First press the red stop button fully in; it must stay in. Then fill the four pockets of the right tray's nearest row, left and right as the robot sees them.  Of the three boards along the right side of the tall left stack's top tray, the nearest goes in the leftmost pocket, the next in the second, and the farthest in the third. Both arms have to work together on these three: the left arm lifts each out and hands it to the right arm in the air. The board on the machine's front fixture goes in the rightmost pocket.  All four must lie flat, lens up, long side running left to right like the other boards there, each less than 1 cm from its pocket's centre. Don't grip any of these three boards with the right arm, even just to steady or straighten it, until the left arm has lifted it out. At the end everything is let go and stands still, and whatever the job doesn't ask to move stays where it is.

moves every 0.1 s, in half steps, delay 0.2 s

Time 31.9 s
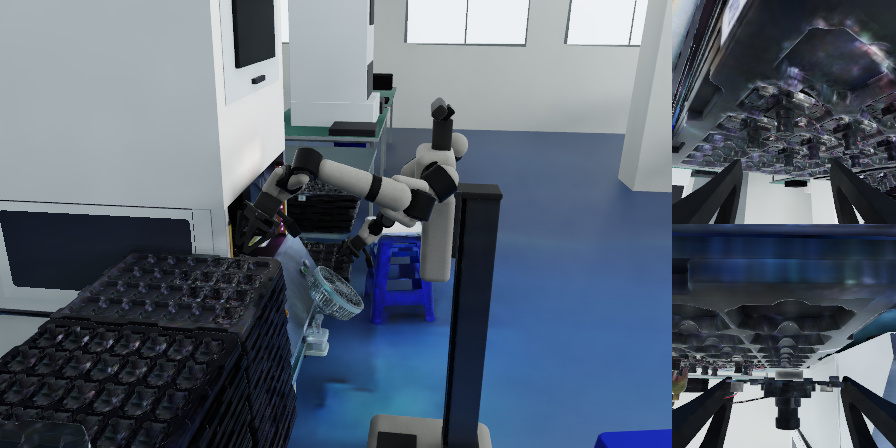C520 R504740784425566506494503400069e598643797 L447641573448581474546501411055e551616589

R499508496 L494514503
R503512493 L494510503
R505518493 L492510503
R507520493 L492514503
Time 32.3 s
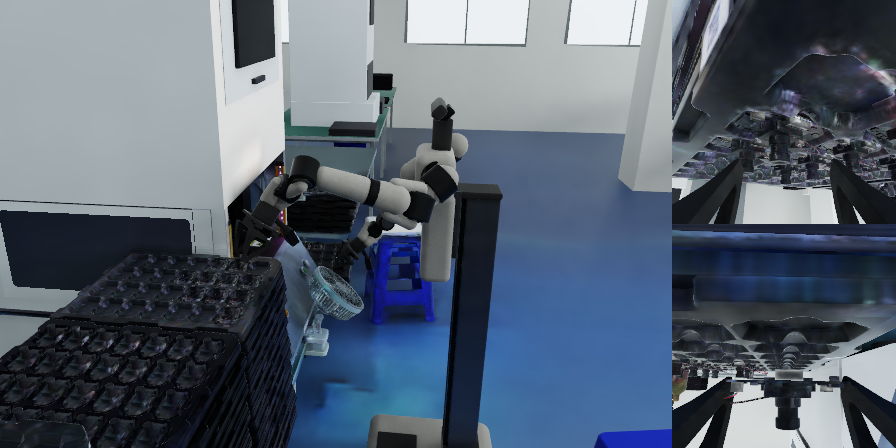C520 R503740785424565506495504400069e601648796 L446644572448581474545501411055e551617589

R505518493 L494514501
R503516493 L494514499
R503516495e495508497 L494512499
R503510493e494502499 L496508499
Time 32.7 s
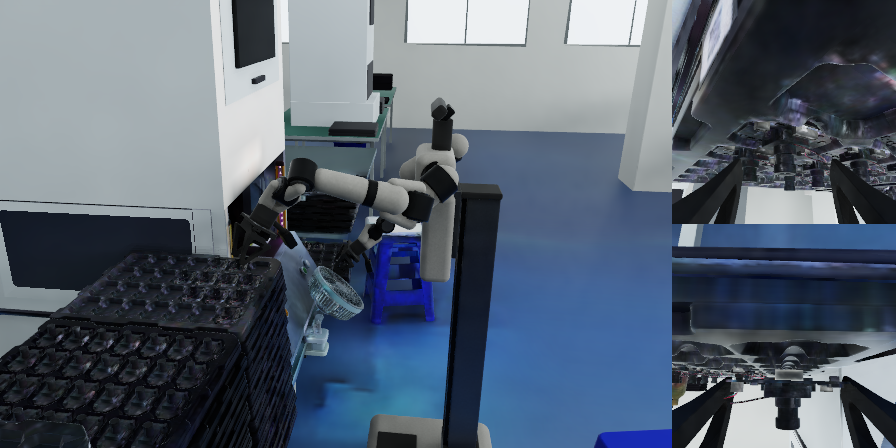C520 R503743785425565506494504400069e601651794 L445646572448581474545500411055e550617589

R499502496
R497496496
R499498494
R501500494
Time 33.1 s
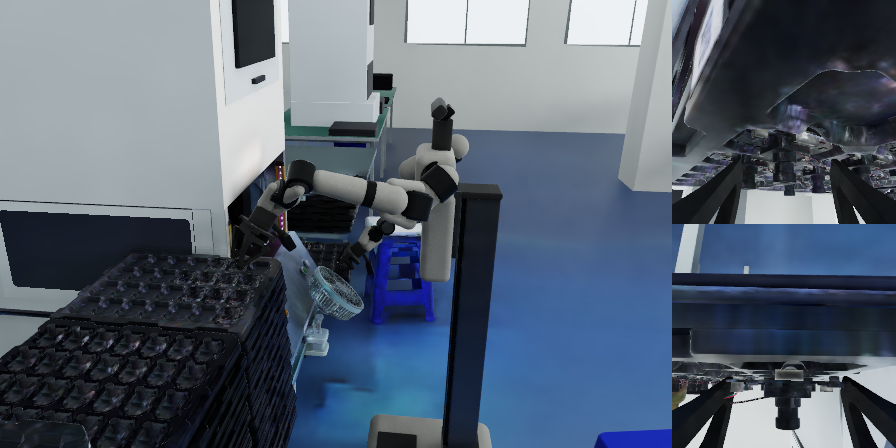C520 R504745785425566506494503400069e601651794 L445647572448581474545500411055e550617589

R501502496
R501502496
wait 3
R499494496
R499488496
R500498498
R500510502
